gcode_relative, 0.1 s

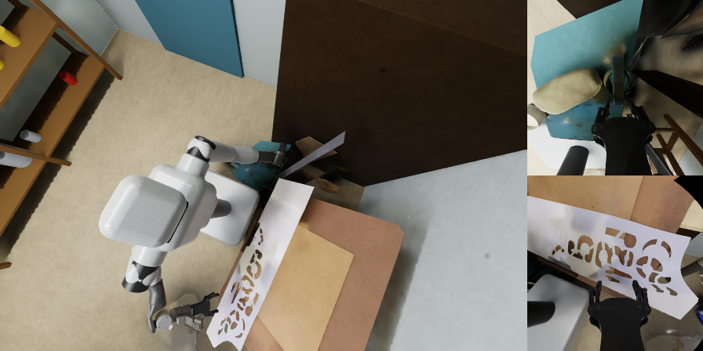R 248 -434 351, 74 30 -60, 36 -93 -2, 72. L 251 460 65, 0 10 -100, 100 -1 0, 43. Camera 295 114 1492, -7 16 -99, 92 38 0

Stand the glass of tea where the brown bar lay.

T2 G91 G1 X-17.4 Y-10.2 Z6.8 A-0.7 B0.2 C-2.8 S72.3
